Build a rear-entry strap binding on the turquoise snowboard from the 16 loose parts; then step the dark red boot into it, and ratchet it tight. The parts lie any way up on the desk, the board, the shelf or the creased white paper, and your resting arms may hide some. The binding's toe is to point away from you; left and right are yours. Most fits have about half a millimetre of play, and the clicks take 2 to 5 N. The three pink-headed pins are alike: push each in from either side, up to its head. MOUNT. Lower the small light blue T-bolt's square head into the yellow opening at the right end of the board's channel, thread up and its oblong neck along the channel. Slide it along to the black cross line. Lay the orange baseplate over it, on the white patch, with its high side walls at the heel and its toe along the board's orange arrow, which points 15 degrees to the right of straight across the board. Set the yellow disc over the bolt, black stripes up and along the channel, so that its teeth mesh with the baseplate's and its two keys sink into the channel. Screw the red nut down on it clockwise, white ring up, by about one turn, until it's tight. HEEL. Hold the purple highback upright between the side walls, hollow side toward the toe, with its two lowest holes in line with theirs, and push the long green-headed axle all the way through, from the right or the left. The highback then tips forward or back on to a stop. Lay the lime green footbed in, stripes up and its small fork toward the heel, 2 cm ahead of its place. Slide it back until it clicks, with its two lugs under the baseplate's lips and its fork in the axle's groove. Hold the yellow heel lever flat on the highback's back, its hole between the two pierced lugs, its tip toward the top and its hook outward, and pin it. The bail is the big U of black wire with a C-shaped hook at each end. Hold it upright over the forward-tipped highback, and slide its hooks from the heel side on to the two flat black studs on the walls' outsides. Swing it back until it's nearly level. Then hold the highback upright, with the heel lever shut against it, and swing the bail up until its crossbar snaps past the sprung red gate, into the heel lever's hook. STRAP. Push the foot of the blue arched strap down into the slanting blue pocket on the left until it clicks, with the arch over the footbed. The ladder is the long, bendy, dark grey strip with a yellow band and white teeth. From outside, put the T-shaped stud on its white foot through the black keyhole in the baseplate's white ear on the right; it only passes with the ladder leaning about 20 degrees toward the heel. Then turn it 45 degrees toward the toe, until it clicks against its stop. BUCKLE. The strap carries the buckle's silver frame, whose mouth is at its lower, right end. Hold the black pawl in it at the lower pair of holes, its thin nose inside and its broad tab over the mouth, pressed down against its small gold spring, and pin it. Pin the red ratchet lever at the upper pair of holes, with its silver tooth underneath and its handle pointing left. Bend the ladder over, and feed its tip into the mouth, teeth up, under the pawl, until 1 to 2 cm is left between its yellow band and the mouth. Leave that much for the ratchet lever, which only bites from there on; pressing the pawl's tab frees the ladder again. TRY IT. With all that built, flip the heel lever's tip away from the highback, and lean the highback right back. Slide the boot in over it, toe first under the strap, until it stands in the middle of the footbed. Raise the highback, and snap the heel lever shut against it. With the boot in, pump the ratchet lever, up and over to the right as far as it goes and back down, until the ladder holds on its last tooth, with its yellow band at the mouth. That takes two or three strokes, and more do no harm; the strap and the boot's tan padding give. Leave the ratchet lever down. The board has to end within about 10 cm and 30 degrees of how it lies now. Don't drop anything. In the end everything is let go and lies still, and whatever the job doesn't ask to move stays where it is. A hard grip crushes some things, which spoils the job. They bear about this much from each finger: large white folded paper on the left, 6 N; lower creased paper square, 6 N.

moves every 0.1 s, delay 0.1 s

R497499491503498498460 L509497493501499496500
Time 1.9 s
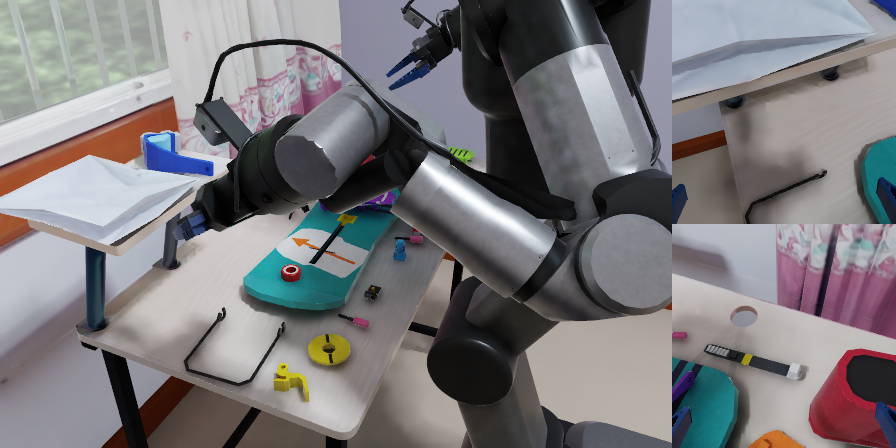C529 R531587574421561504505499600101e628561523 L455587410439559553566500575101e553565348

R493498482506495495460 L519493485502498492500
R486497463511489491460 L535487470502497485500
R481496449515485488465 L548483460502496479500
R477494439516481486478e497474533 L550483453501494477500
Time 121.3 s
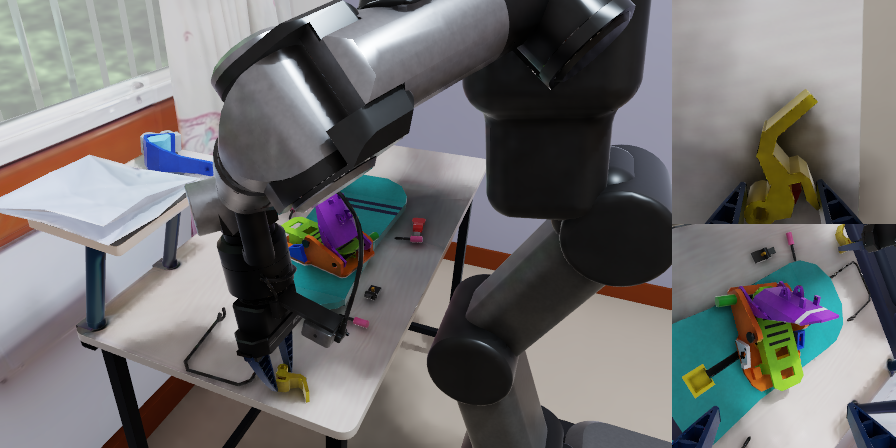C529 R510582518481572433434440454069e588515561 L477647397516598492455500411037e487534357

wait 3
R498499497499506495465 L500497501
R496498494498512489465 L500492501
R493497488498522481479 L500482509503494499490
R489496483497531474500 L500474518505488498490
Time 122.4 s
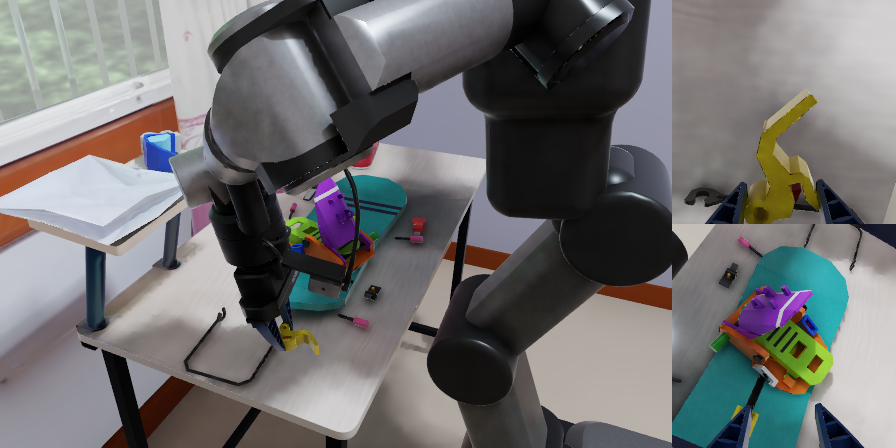C529 R505580511480576438403475500034e584512561 L478636406522597504477509403037e487529355

R492496487498520485500 L500480532507480494490
R494497490499518487500 L502486524505484494490
R492495485498521485500e489503498 L499479533507480493490
R490496484497531478500e485503498 L504471547509469485490
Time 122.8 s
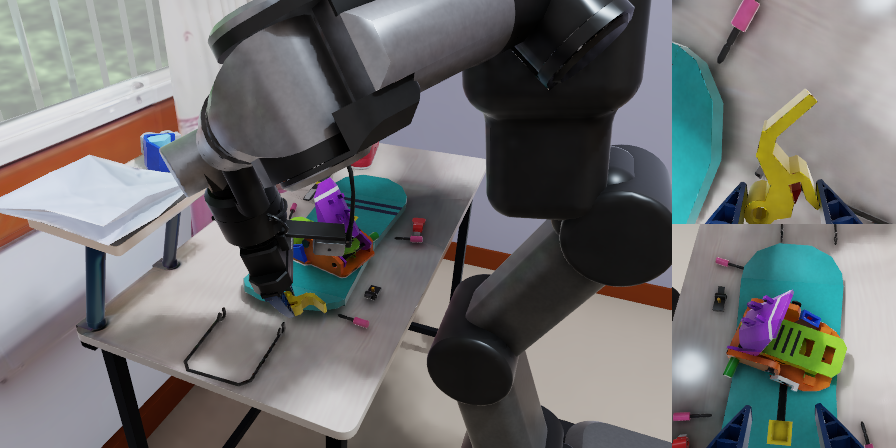C529 R502579507480579442406502535034e579511561 L481628419528594521510519402037e487528354

R493496485497522485500 L500479533507480490490e502508500
R492495485498524484500 L501481533507480489490e503510500
R490496484497533478500 L505472547508471480490
R492495486498522486500 L501480533506482488490
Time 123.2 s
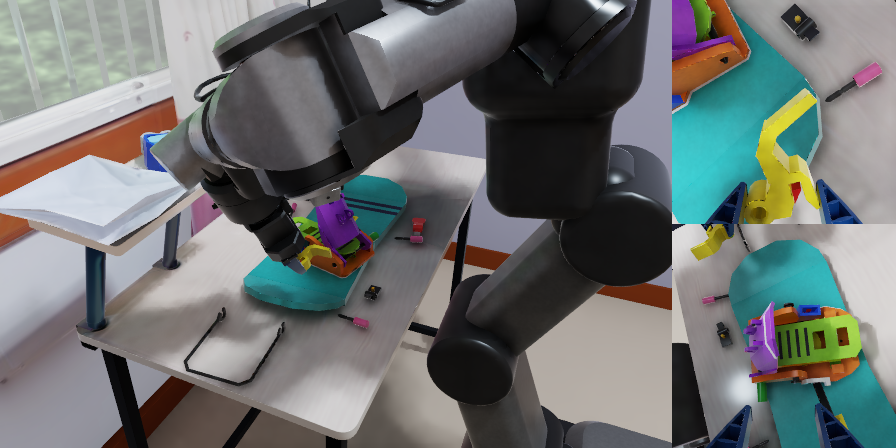C529 R499578501480582447435529570034e574511560 L483618435535584542550521416037e488531354

R492496486498524485500 L500480533506482487490
R490496483497535480500 L505471547507474476490
R492496487498522488500 L502479533505484485490
R492495486498524486500e484501494 L501480532505485485490
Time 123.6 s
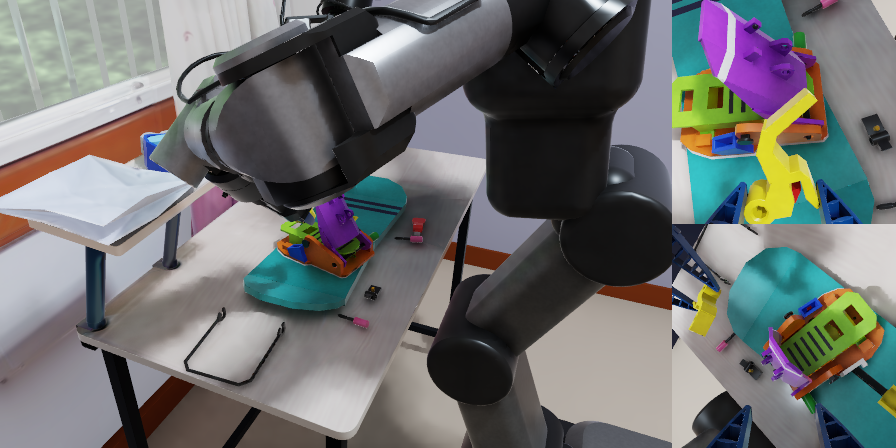C529 R495577496480585452477544587034e566508557 L484608450539570560577510438037e487534357

R490496483497537480500e479500491 L503470547506477473490e501522512
R487493479496540480500 L505464556508476468490e502528516
R490495485497530485500 L505466553508479468490
R493497490499518491500 L504468550507482468490
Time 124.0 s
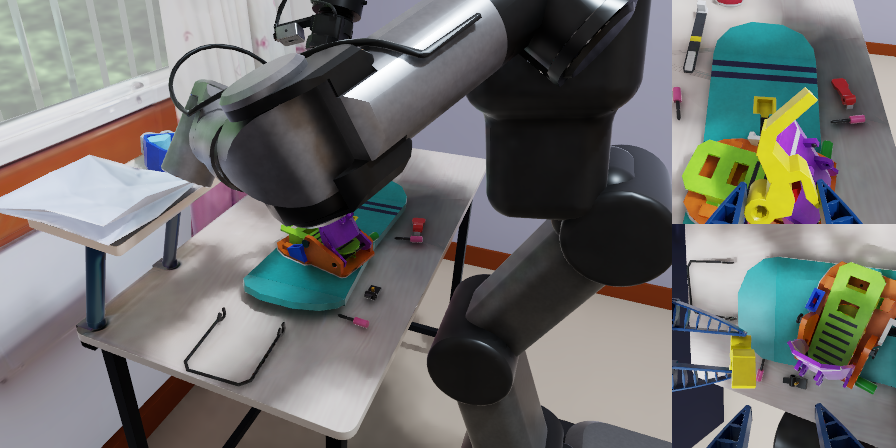C529 R491575489480588457533548581034e559507555 L486596469541549577591480464037e488541361

R497499496500508496500 L502477537505488476490
R498498504 L501484525504493485490
R499499502e500491498 L500491512502496493490
Re500492498 L500496504
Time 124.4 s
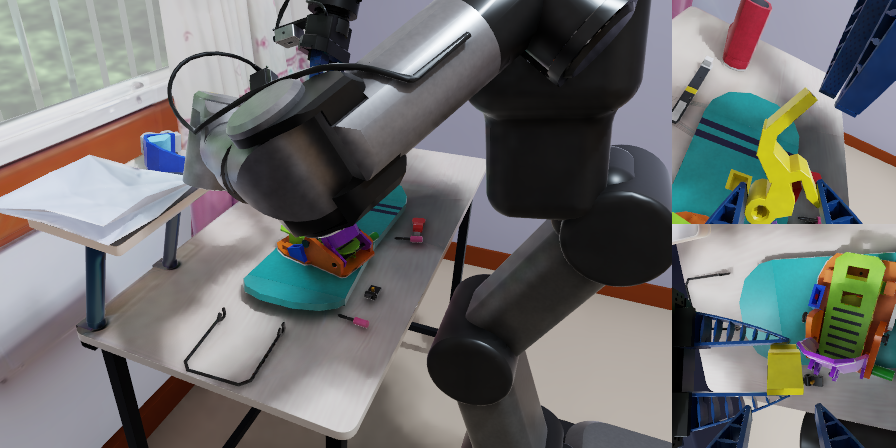C529 R490575487480589458545546577034e556500552 L488588482540532586586454477037e488547367

R499499502 L499498501
L499498501
L499498501
L499498501
hold
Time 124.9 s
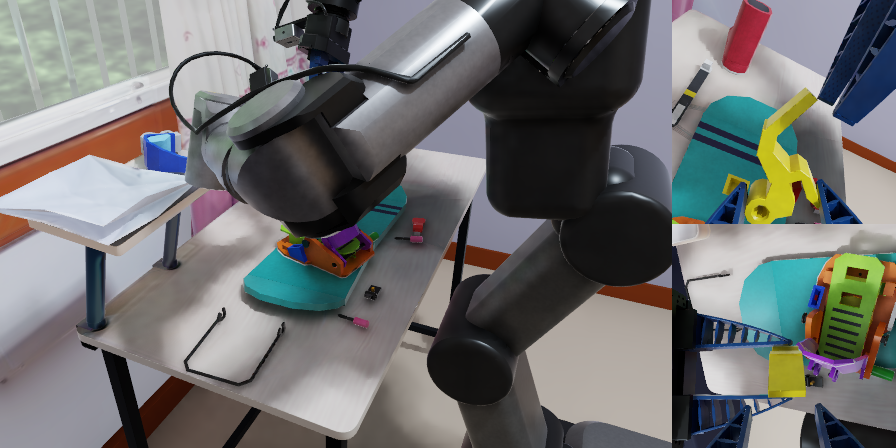C529 R490575488480589459545546577034e556498552 L488587483540532586585453478037e488548367

hold
hold
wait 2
R498508497500501499500
R497516494
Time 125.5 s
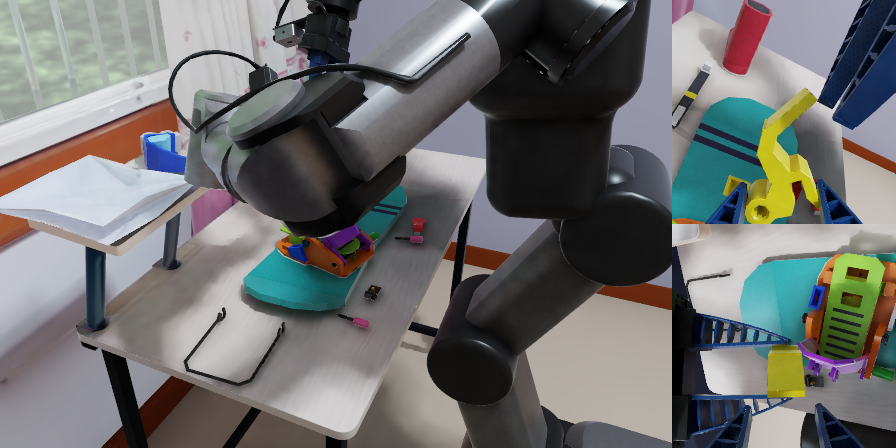C529 R490575488480589459545546577034e556498552 L488587483540531586585453478037e488548367

R497522490499500499500
R497524490
R498519492
R500512495
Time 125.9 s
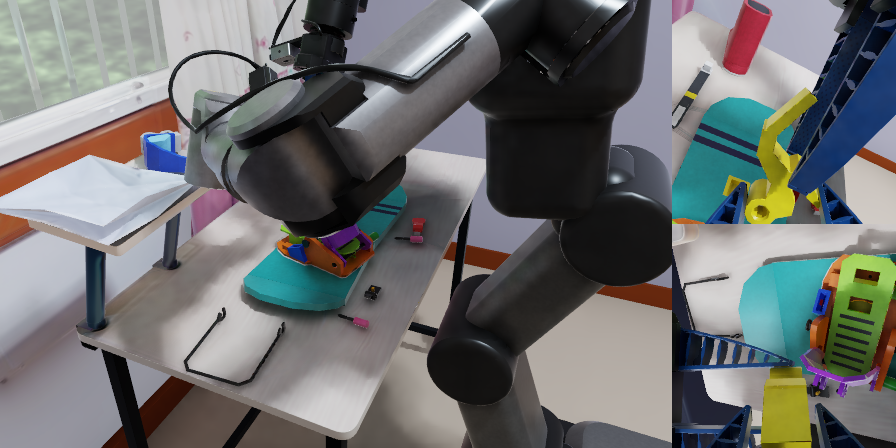C529 R488583484480588458546546576034e552500549 L488587483540531586585453478037e488548367

R499504497500500499466
R500502499500500499466
R500501500500500500481
R500500499500500500482
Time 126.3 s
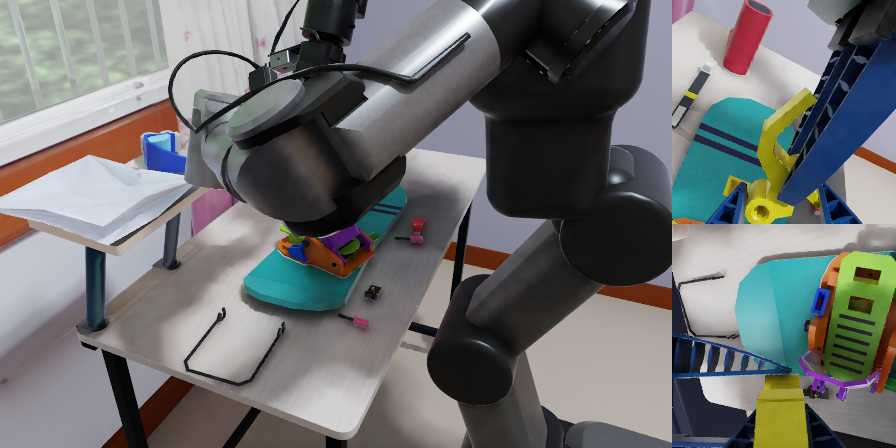C529 R488585483481589458546546576019e550499548 L488587483540531586585453478037e488548367

R500500499500500500482
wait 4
L500500500500500500514
L500500500500500500514
L500500500500500500511
hold
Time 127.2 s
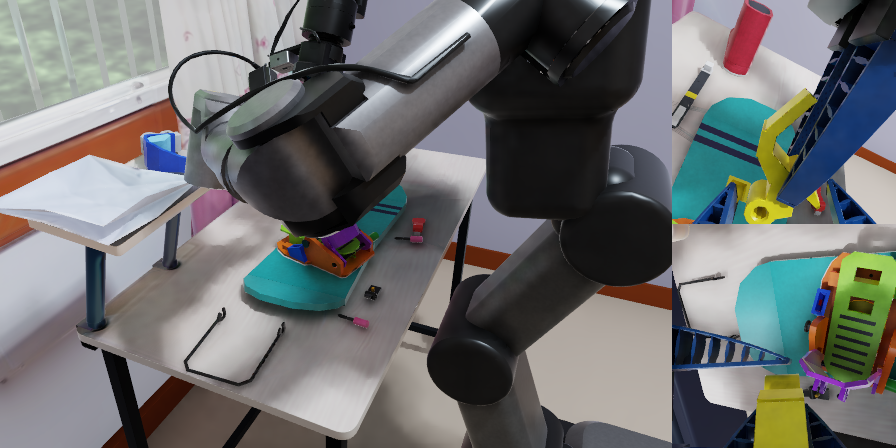C529 R487585483481589458547546576019e550499548 L488587483540531586585453478048e488548367

hold
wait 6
L498499495
L496497490
L493495481
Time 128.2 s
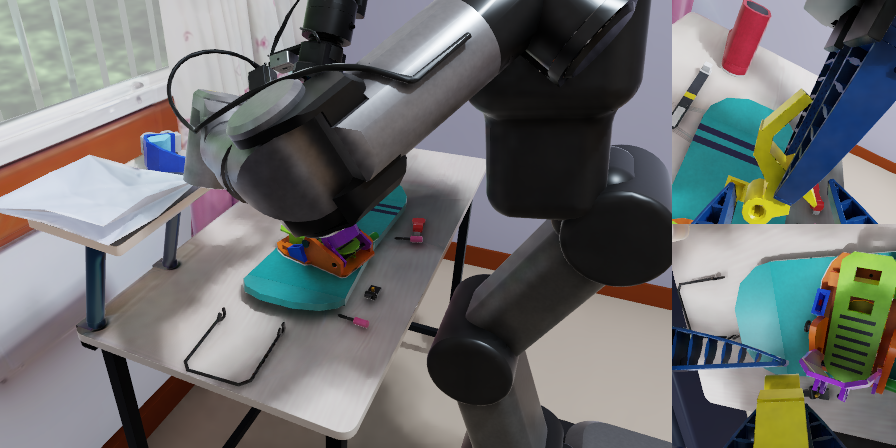C529 R487585483481589458547546576019e550499548 L487586482540531586585453477049e488547366

L491492475
L504491472499493503477
L519490471498488505477
L539499468496484506488
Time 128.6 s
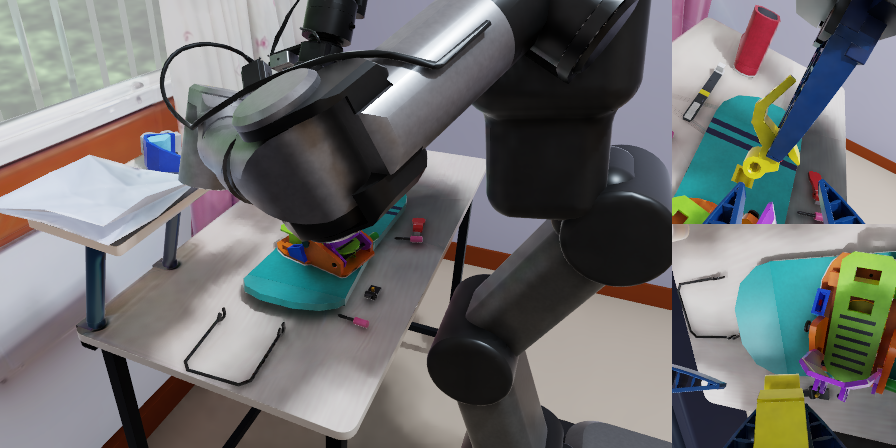C529 R488585483481589458547546576019e550499548 L487582473533532589588456484033e492541355

L546504468495479508500
L545523465495478507500e530463465
L534539463496478508500e518482482
L525552462495478507500
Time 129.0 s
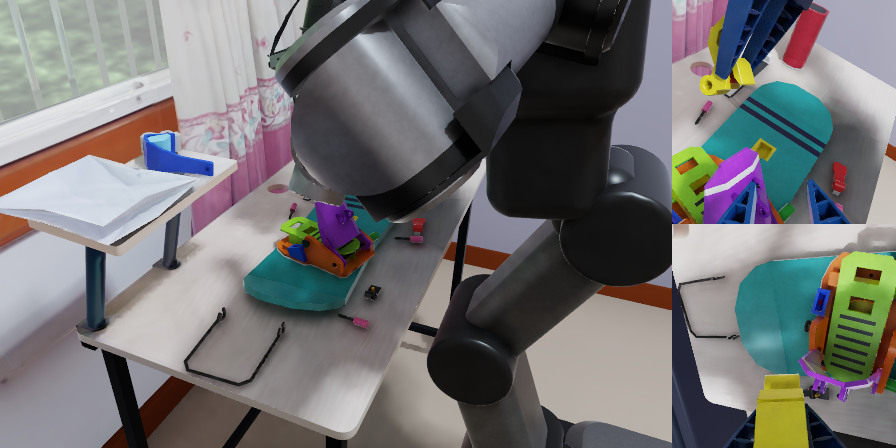C529 R488585483481589458547546576019e550499548 L500587460498538592594469515027e504528338

L519559462495477506500
L517562462496476505500
L518562462496476506500
L518561462495477507500e567548503
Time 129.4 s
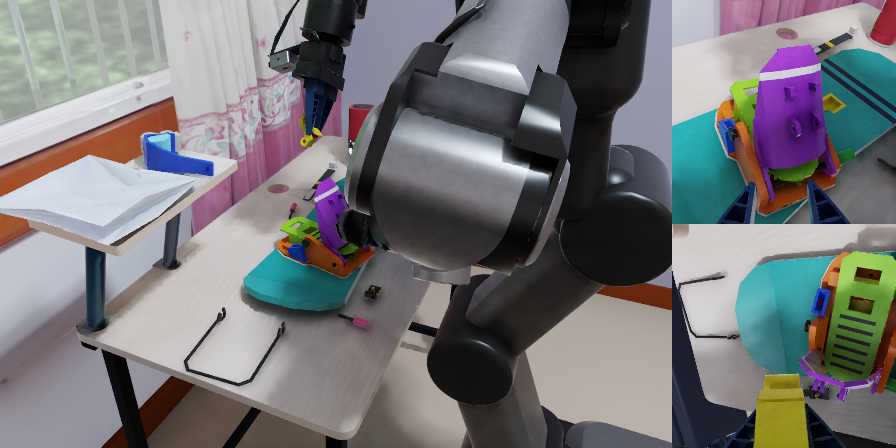C529 R488585483481589458547546576019e550499548 L505606446467540585588481543027e515538334

L518561462496477507500e569544512
L513558464496476508500
L514556469496478508500
L511542481497485505500
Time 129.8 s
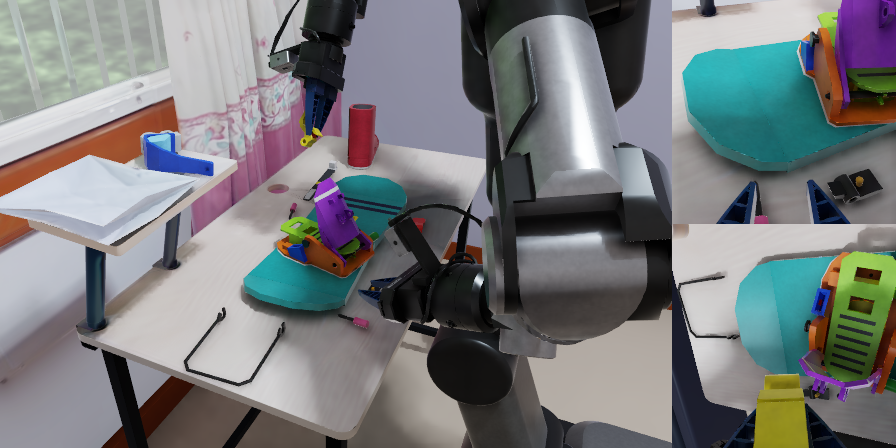C529 R488585483481589458547546576019e550499548 L510633429431537563566495575027e542558340

L508529490498491503500
L503513496499495502500
L502504499
hold
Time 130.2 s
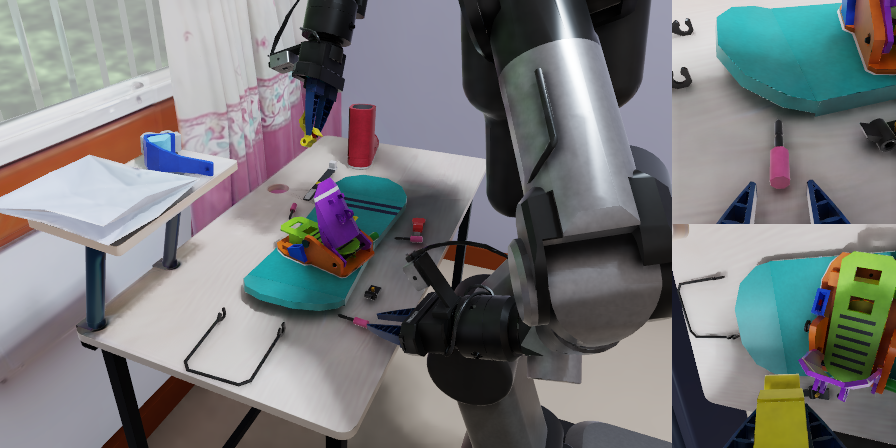C529 R488585483481589458547546576019e550499548 L512643425423535553556500583027e551566348

hold
hold
R502502510502497504490 L497489494503506500500
R504504519503495508490 L494477490506512499500
R508519535506492515490 L490455481507522496500
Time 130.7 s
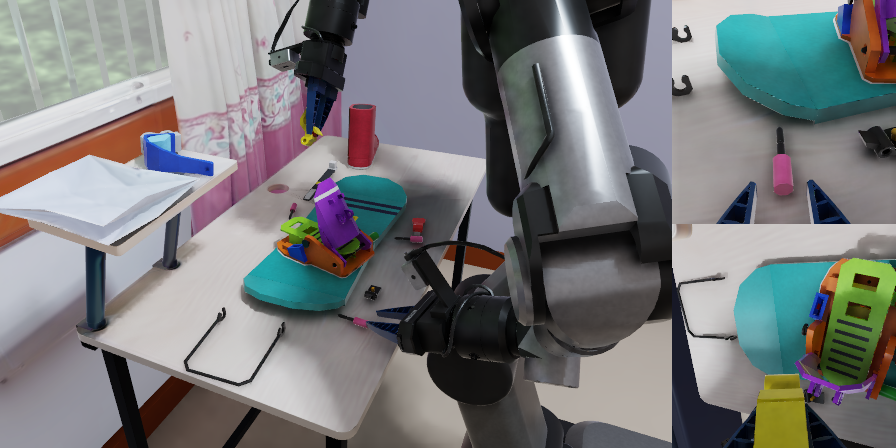C529 R488585485478588459542547578019e553500550 L511640424426534558561496580027e546561345

R511532546509488521490 L490437477509530492500
R517546550511487522490 L487431478507531488500
R517553549513487522490 L487432486504530486500e440402487
R520557548515487520490 L481443500502527488500e457419501
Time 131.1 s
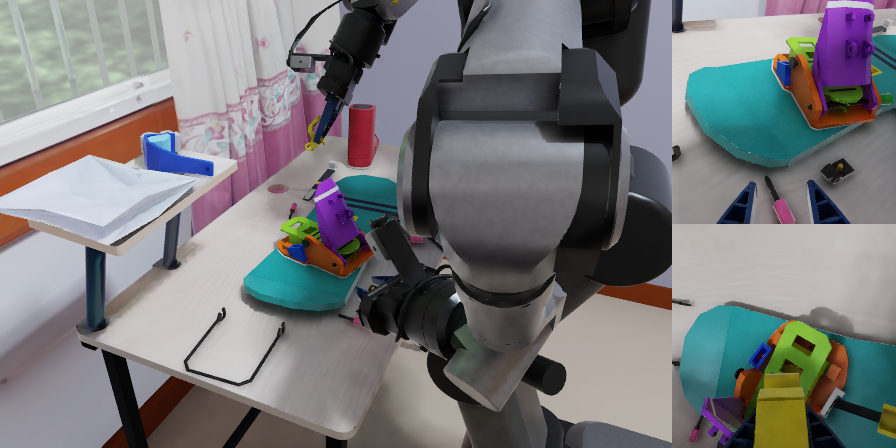C529 R490598504456583467510542590019e567504557 L507615416461534586584475548027e521533331

R519558548516487521490e548552512 L475456509499524490500
R518564546518487522490e555569505 L476471513499517494500
R520571547519489521490e560579494 L479484511499511499500
R519569535515492516490e550575485 L489494506499505500500
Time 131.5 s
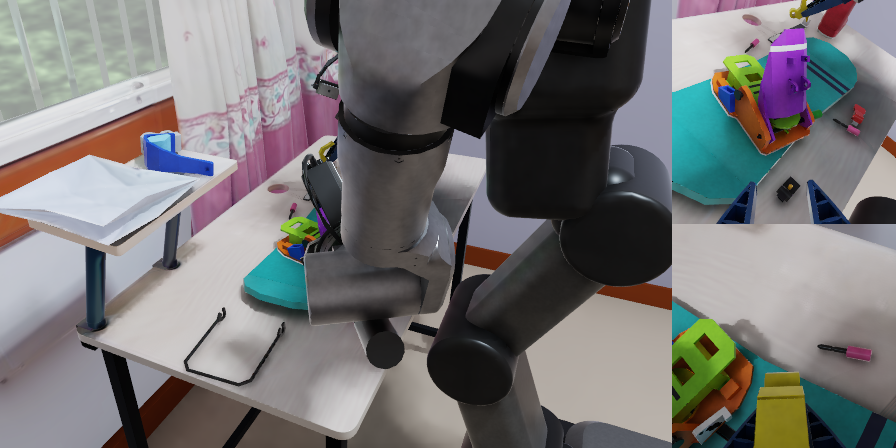C529 R493617520438574475482518597019e582522560 L500599420493537593589461522027e509510333

R518566527512495511490e541568478 L495498501
R516545513505500503490
R506521503
R500507500
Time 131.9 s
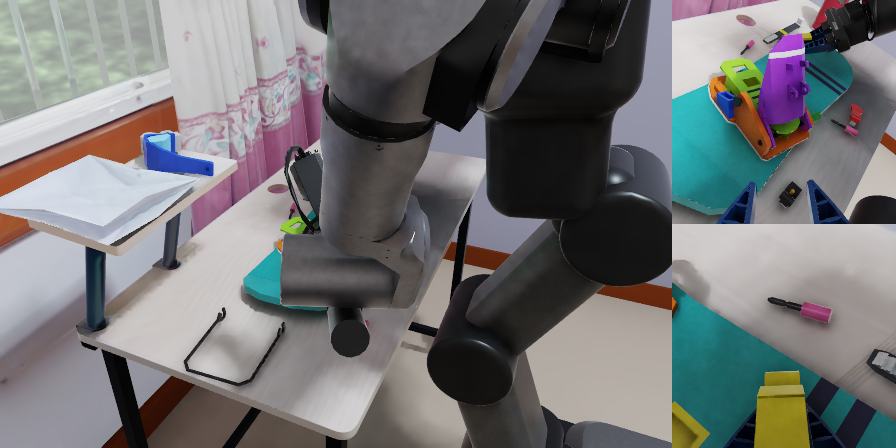C529 R498637528430569480474501597019e595543554 L498598421495537593590462520027e508509334

R501503500
hold
hold
R500503500
R500504500
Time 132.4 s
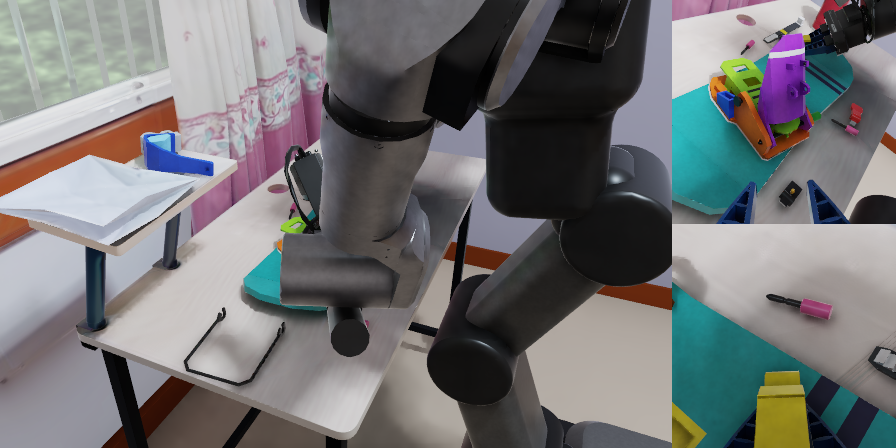C529 R498638528430569480474501597019e595545553 L498598421495538593590462520027e508509334

R501505500
R501506500
R501504500
R501502500
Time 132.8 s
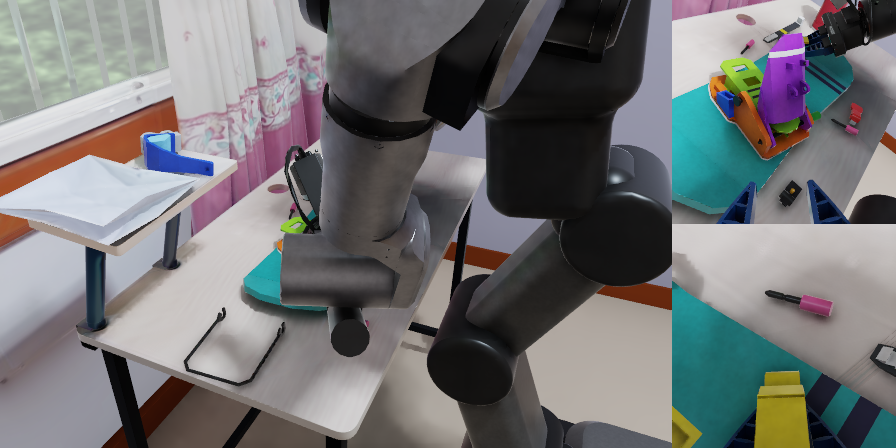C529 R498640528430569481474501597019e594546552 L498598420496538593590462520027e508509334

hold
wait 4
R501501500500500500514
R501500500500500500514
R500499500500500500511
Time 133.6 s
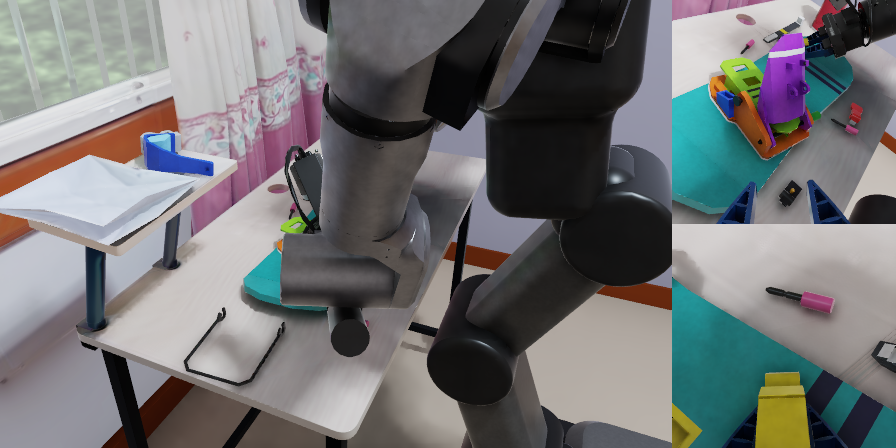C529 R498641528430569480474501597021e594546552 L498598420496538592590462520027e508509334

hold
hold
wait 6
R503497502
R507493503
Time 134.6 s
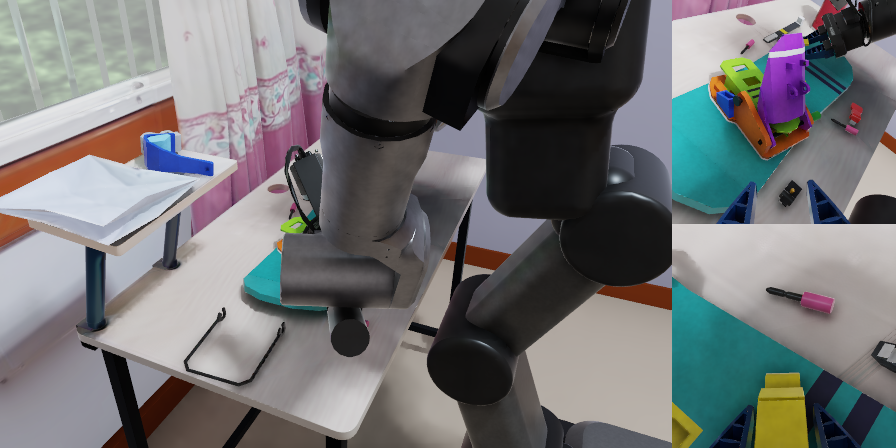C529 R498640528430569480474501597032e595545553 L498598420496538592590462520027e508509334

R516487504
R522483504501499500500
R523486500508492500488
R522490494514486501488
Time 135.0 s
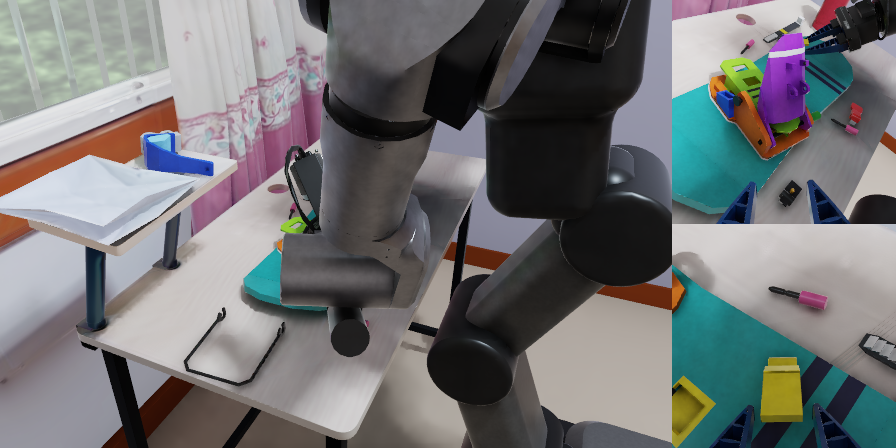C529 R503635530430568480473500596032e600541554 L498598420496538592590462520027e508509334

R520495485520477502493e511492501
R519500480526471502500e506495501
R518501477529466502500
R518501475527466500500
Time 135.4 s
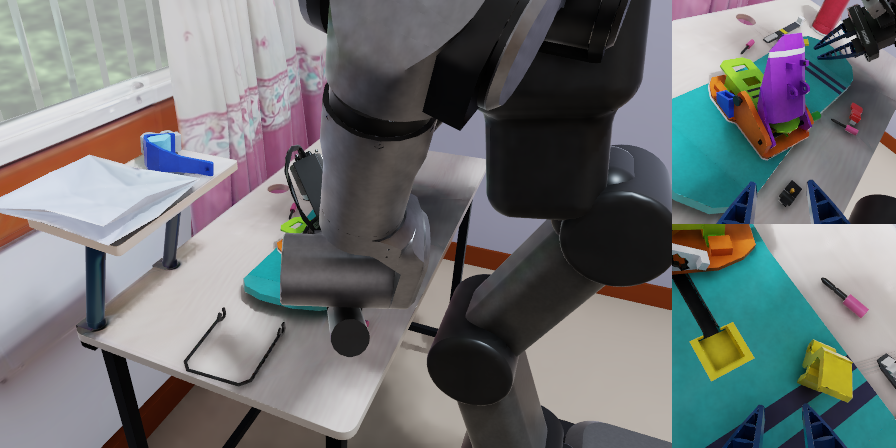C529 R512632524435574480440467573020e603536556 L498598420496538592590462520027e508509334

R516501478526465499500
R515500477526464498500e484494504
R514500478525463496500e480496503
R515500474523462494500
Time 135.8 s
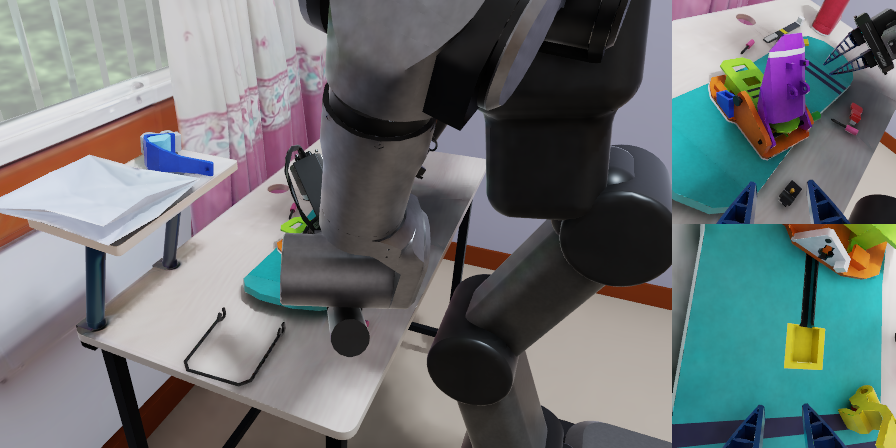C529 R519633515449584481414451516020e595531558 L498598420496538592590462520027e508509334

R513498475521460492500
R513499476520459490500
R511498477518458488500
R512499476515457485500
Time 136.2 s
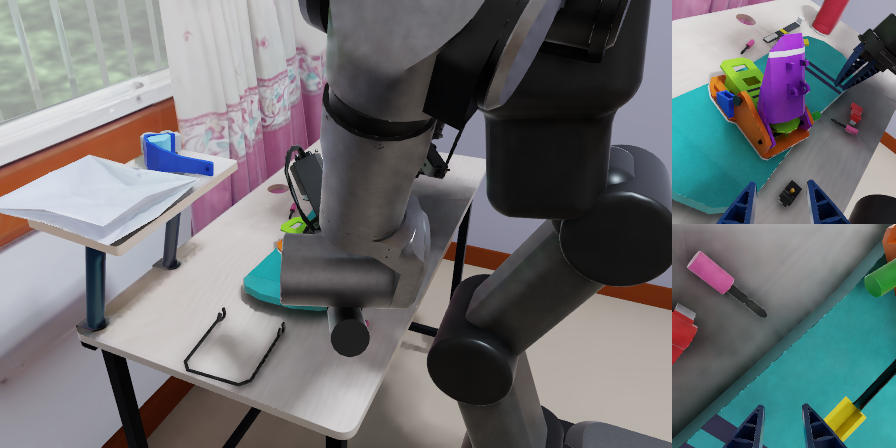C529 R525634507470594485416466458020e582530559 L498598420496538592590462520027e508509334

R509498478512458485500e447502482
R508499481510459484500e451505477
R506499484505471488500
R501499490503482493500
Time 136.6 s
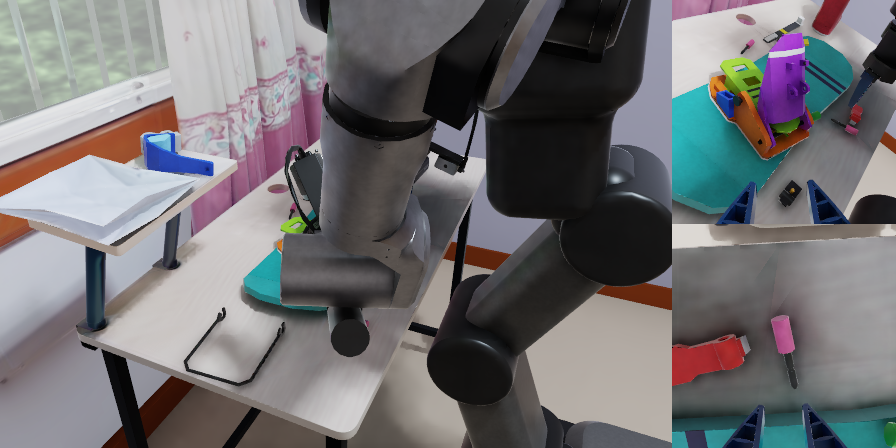C529 R533634498502600494455495411020e559530552 L498598420496538592590462520027e508509334

R502501497502491496500
R499501498
hold
hold
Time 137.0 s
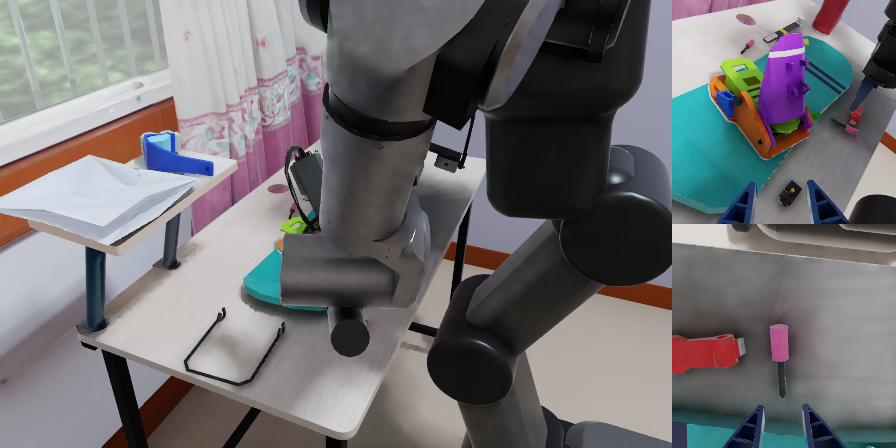C529 R533633495509600497470500405020e552531548 L498598420496538592590462520027e508509334

R500512501
R500523501500499500500
R502530501500498500500
R503532500
R504524500e509523496
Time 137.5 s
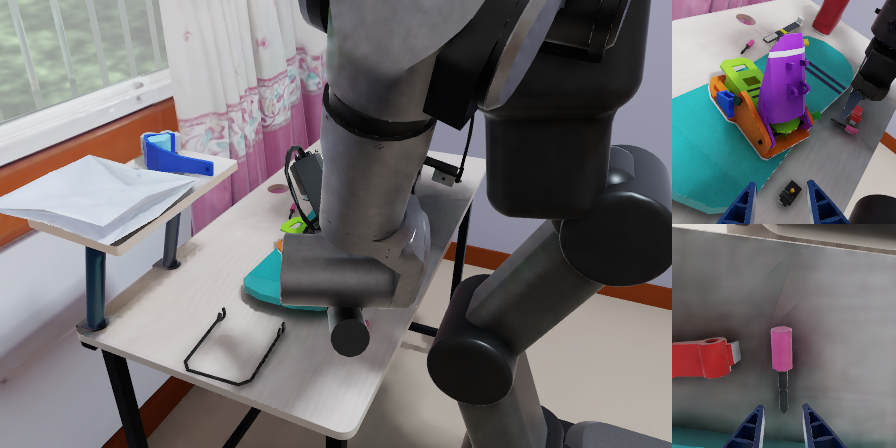C529 R532642496508600497472500404020e552535547 L498598420496538592590462520027e508509334

R504515499e511518498
R503507498500501500480
R501503499500500501480
R501501499500500500493
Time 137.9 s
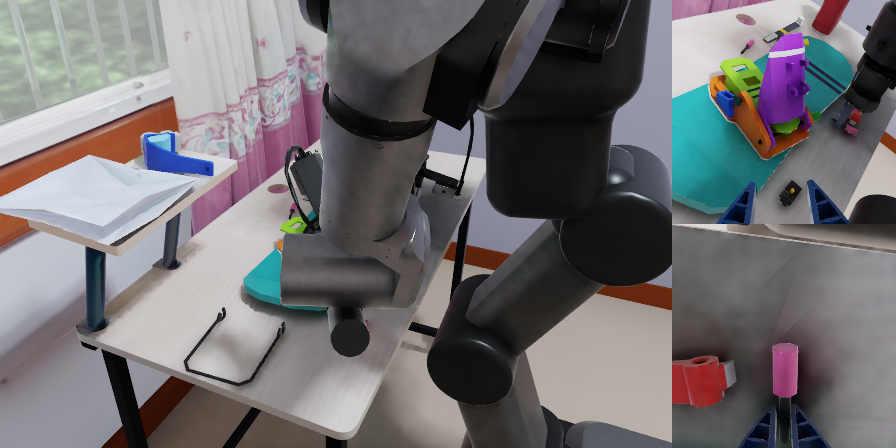C529 R533647496508600498472500404006e555541546 L498598420496538592590462520027e508509334

R502501499
R501501499
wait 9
R501497499 L500496502501503506500
R501493499 L500491504501506513500
R495482498499506502496 L501486513501511524500
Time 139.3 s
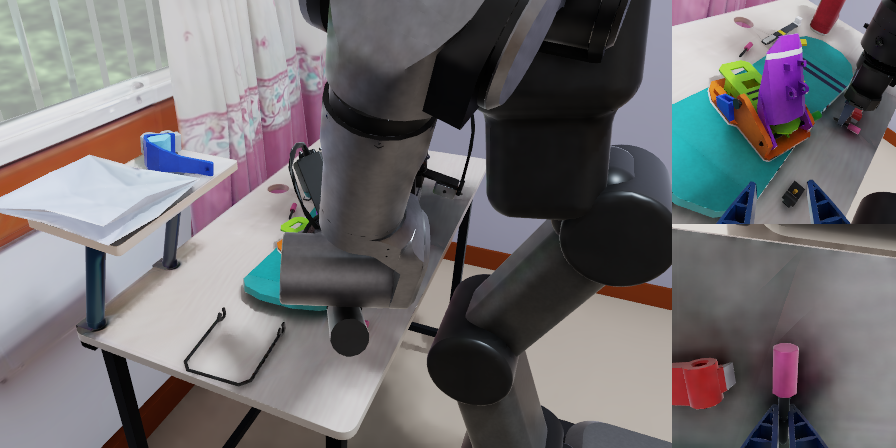C529 R533647496508600498472500404005e555540546 L498597421496537593593468517027e508509334

R489473498498512504496 L501483520501515533500
R480466495495524506497 L501482529503517538500
R473462493493534507496 L502484534503517541500
R469461491490538508496 L503484538504517541500
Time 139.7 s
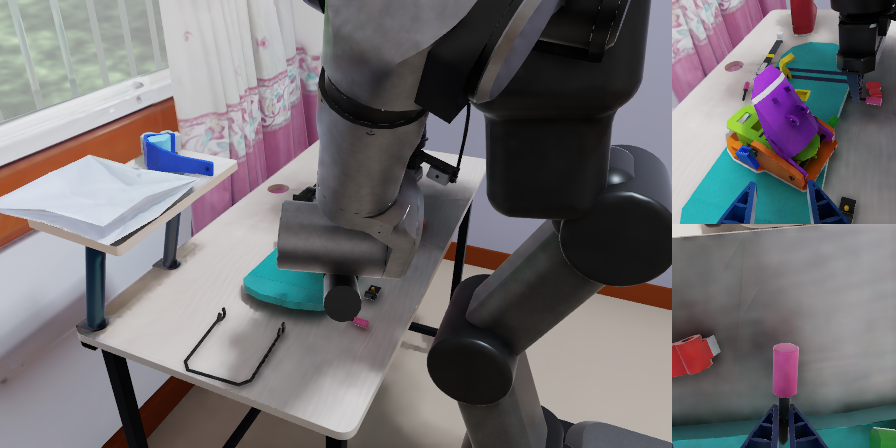C529 R528635494501600492446494416005e558536550 L499591430500533594598520493027e507508334

R468461490488540507496e523499511 L503484538504517540500
R468461491486541505496e522502509 L502484537505516541500
R468461490484541504497 L503483537506515542500
R467461491483540503496 L503484537506514541500
